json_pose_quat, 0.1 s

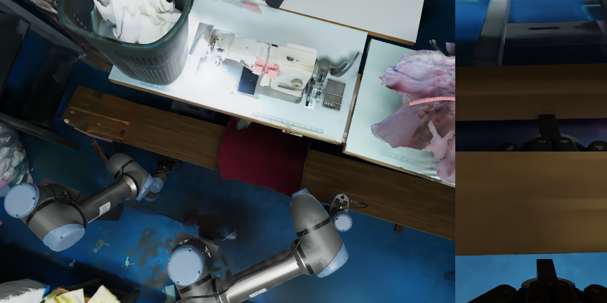R 420 -816 408, 26 -5 -96, 7 -100 7, 0. L 458 74 134, 81 7 -58, 9 -100 -1, 0. Camera 170 -370 2155, 19 7 -98, 36 -93 0
{"right": {"position": [0.420, -0.816, 0.408], "rotation": [0.030, 0.990, 0.037, 0.130], "gripper": 0.000}, "left": {"position": [0.458, 0.074, 0.134], "rotation": [0.023, -0.888, -0.036, -0.457], "gripper": 0.000}}

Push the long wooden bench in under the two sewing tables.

{"right": {"rotation": [0.029, 0.990, 0.037, 0.129]}, "left": {"position": [0.459, 0.075, 0.135], "rotation": [0.023, -0.889, -0.036, -0.457]}}
